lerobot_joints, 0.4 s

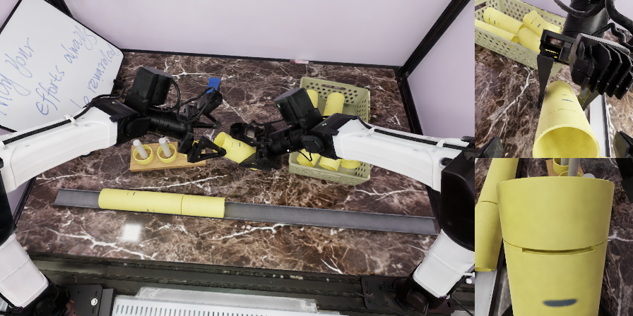R joints 42 112 75 -16 -34 -36, 325 -33 108, 6 75 -65, 100 -9 -1, 52. L joints -33 111 80 -15 48 21, 340 32 166, -2 -88 -48, -95 -12 27, 90. Camera 0 5 724, 45 -3 -89, -2 -100 2
{"right_j1.pos": 41.6, "right_j2.pos": 111.5, "right_j3.pos": 74.6, "right_j4.pos": -15.7, "right_j5.pos": -33.8, "right_j6.pos": -35.8, "right_grip.pos": 57, "left_j1.pos": -33.0, "left_j2.pos": 110.7, "left_j3.pos": 79.8, "left_j4.pos": -15.4, "left_j5.pos": 48.2, "left_j6.pos": 20.6, "left_grip.pos": 97}

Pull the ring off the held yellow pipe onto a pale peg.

{"right_j1.pos": 41.6, "right_j2.pos": 111.5, "right_j3.pos": 74.6, "right_j4.pos": -15.7, "right_j5.pos": -33.8, "right_j6.pos": -35.8, "right_grip.pos": 13, "left_j1.pos": -33.8, "left_j2.pos": 110.8, "left_j3.pos": 78.2, "left_j4.pos": -14.3, "left_j5.pos": 46.9, "left_j6.pos": 19.4, "left_grip.pos": 98}
